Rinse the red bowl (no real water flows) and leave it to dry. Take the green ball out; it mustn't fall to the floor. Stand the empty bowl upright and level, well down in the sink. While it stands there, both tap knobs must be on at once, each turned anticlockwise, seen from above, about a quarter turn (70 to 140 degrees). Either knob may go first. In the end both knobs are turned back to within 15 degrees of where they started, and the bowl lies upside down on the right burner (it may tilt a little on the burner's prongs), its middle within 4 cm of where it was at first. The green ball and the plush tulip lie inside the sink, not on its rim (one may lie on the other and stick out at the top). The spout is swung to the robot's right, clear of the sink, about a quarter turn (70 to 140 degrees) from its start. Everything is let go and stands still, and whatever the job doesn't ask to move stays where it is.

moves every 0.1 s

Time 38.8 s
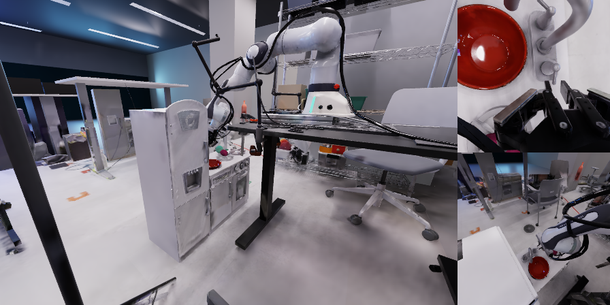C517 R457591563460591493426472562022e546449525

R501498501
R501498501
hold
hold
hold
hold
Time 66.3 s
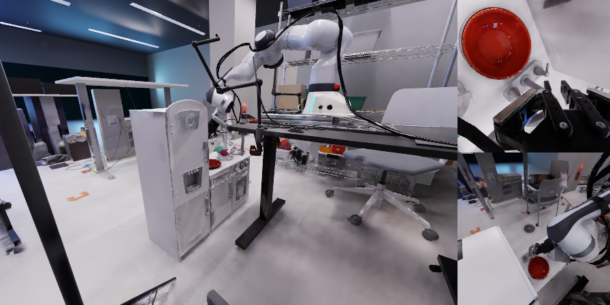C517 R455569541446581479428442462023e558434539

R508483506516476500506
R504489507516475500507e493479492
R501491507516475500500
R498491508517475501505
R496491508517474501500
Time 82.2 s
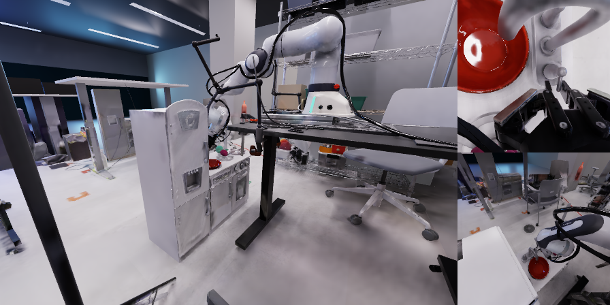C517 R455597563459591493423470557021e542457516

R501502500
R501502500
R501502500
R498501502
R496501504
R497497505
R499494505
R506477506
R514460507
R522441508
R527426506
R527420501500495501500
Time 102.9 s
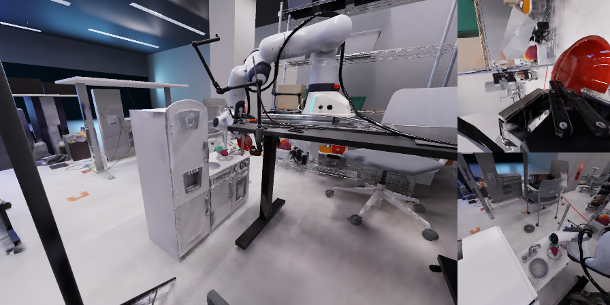C517 R533571616564535568476594474006e537462501

R498503500
R499503500
R499503500
R499503500
R499503499
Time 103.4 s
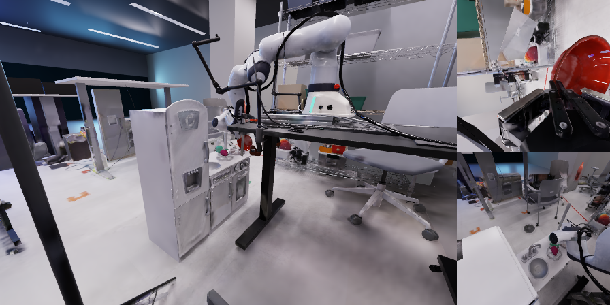C517 R532571617565535568476594474006e537461504

R499503499
R499503499
R499503499
R499503499
R499503499
R499503499
R494504493
R489505488
R484507483499500501494
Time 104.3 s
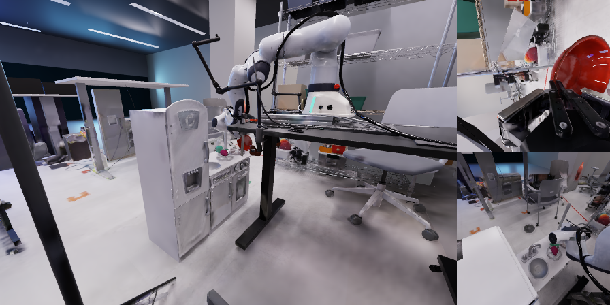C517 R531571616565535567475594475006e537461504

R480508479498499502494e499497500
R479510477497499502494e499496501
R478512476496500503493
R480514478496500504493
R483514481496500504493
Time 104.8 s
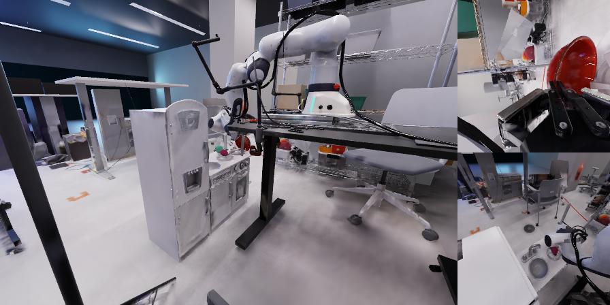C517 R525573609564537567475593473008e537460504

R487514484496500503492e502498506
R491513488497500503492e502498508
R493512490496500503492
R494512491496501503492
R494512491496500502492
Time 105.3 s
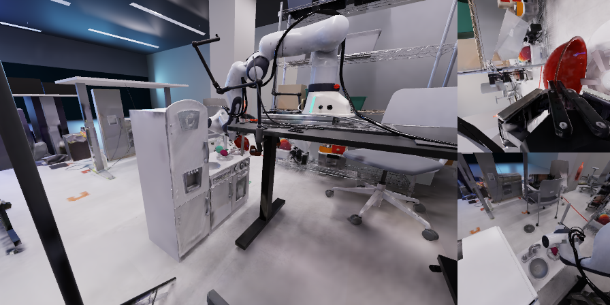C517 R521574606564539566472592472009e537459506

R494513489497500502492
R493514489497499502491
R495513490497499501491e503502505
R498511493e503501506
R500510495
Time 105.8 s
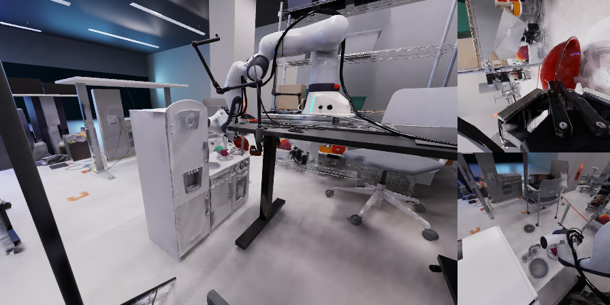C517 R519576604563541566471591471009e538460506

R502509497
R503508497
R503508497
R504508497
R504508497
R504507497
R504507497
R504507497
R504507497
R504507498
R504507498
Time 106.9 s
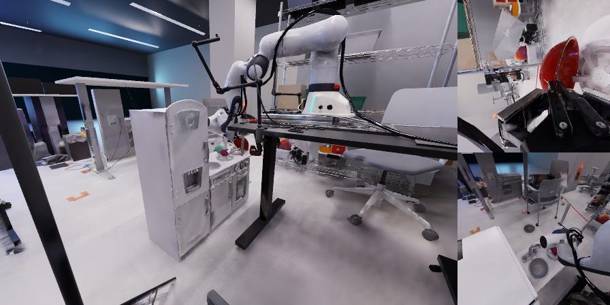C517 R518576604563542566471591470009e538459507

R503505496499499500514
R501503494499499500512
R499505492498499501514
R498503492498499500505
R498503493
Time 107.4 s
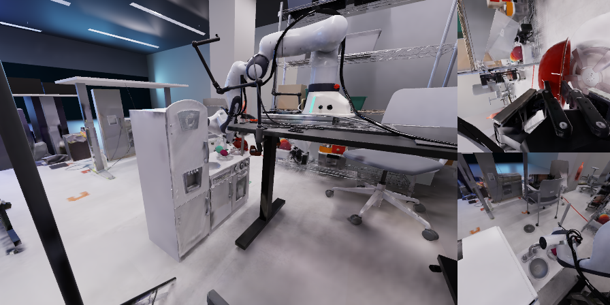C517 R517579601561545565468589468023e538460507

R497503493498500499500
R496505493498500500505e502500504
R494507493497500501505e503502505
R495509494497500501511
R496509496496499502507
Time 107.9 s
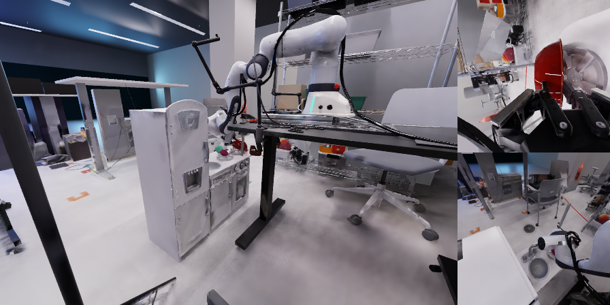C517 R513584597560551562463586464033e539460509

R497512497495499502516
R498515497494498503510
R501515500494498503524
R504514503493498503515
R507512504494498502514e505495513
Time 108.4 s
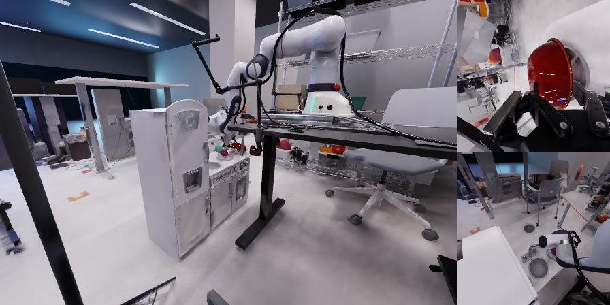C517 R511590595555561557455579458059e541461512

R509507504495498500500
R509505504496497499515
R508503504496498500515
R508502503496497499512
R509503503496497499500
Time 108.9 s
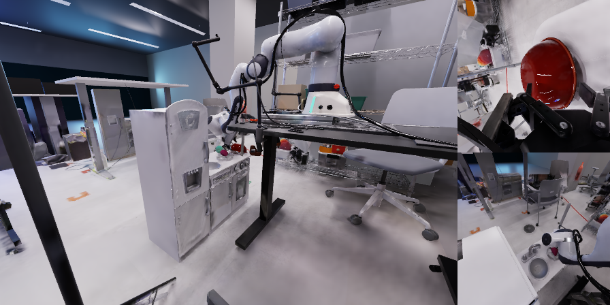C517 R511594597551567554451574455076e543461516

R510502502496497498500
R510500501497497497500
R510498499498497496500
R510497498498496495500
R510496498498496495500
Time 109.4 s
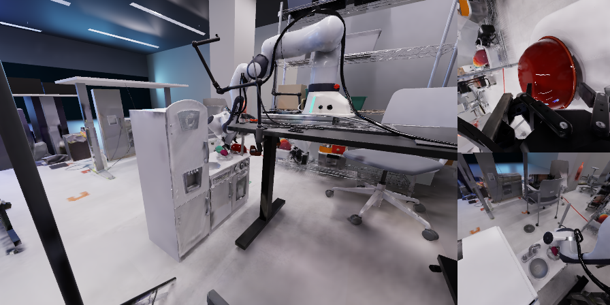C517 R511595598550569553449572453076e544461517

R510496498498496495500
R509496499499497495500
R507495500500498496500
R504495500
R502495501
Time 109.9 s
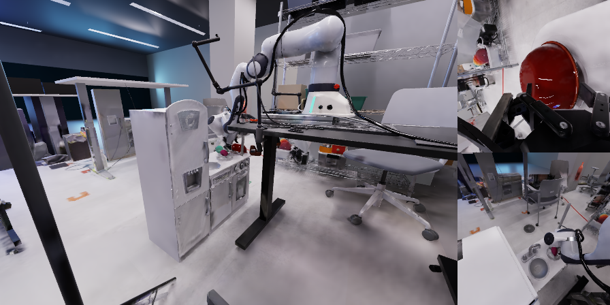C517 R514595597551568553453573451076e543459517

R500496501
R500498501
hold
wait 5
R496501496
R493500492
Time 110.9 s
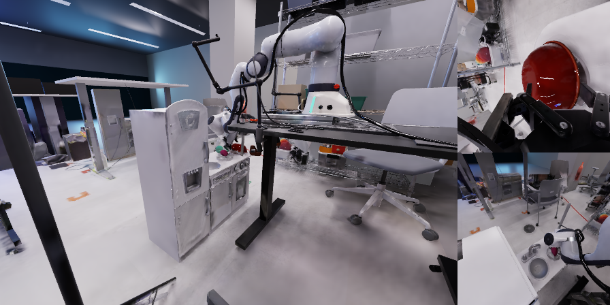C517 R514594597551567554455574451076e542458516

R487485487
R483470482
R482454478498504504505
R484443475496507507505
R487453473493511512505
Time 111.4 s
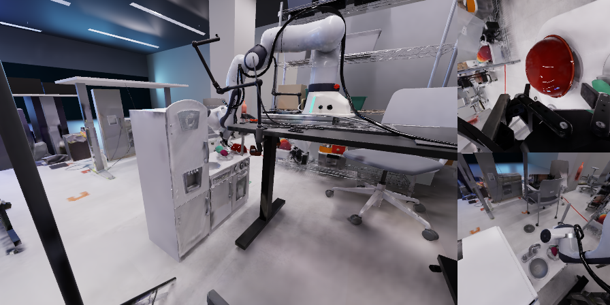C517 R506583593549569553451572452081e539448514

R489468471490514516500
R492485470488515519500
R493497472487516521500
R493502474487516522500
R490503476487516522500
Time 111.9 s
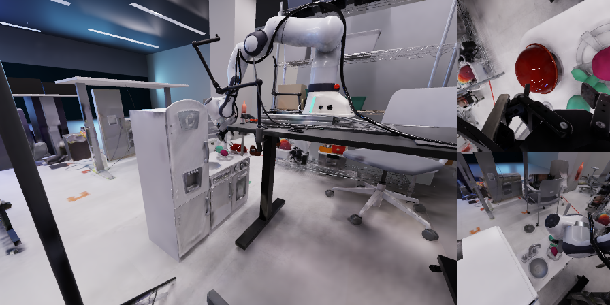C517 R502577586540584536428553455082e540433519

R488501477487516522500
R485499477488516522500
R484498478488516522500
R484497478488516522500
R488496483491511516500
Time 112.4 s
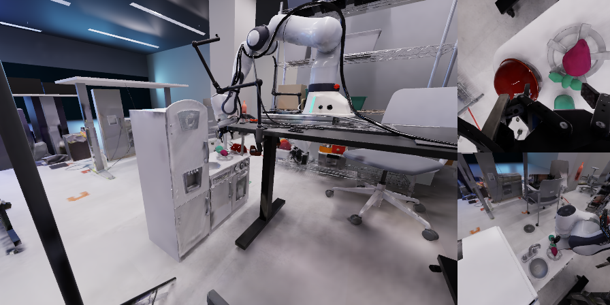C517 R497579579522596518410527465082e546427526

R489496485492510515500
R489496486493510514500
R488496486493510514500
R491495490494508511500
R491495492495508510500
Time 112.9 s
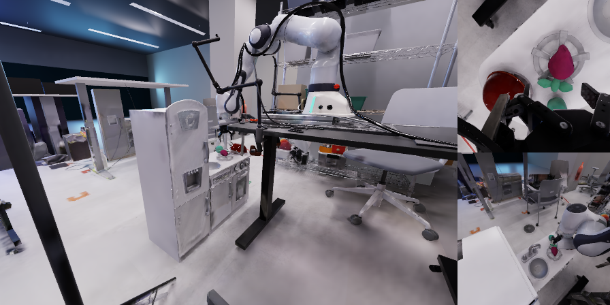C517 R495579575509599510404511473082e550425531

R491495492495508510500
R489495491494508511500
R489495491494508512500
R492495494495507510500
R494495498497505507500
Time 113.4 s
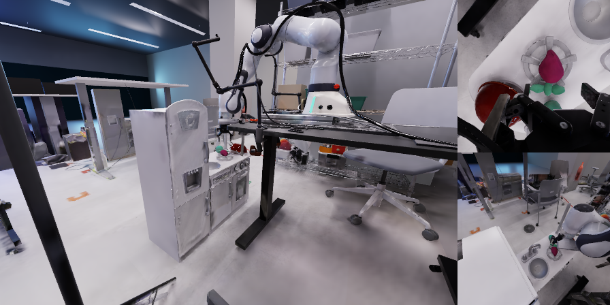C517 R492579572499600505402500480082e554424534

R496495499498503504500
R495494500498502503500
R494494500498502503500
R495494500499502503500
R497495502
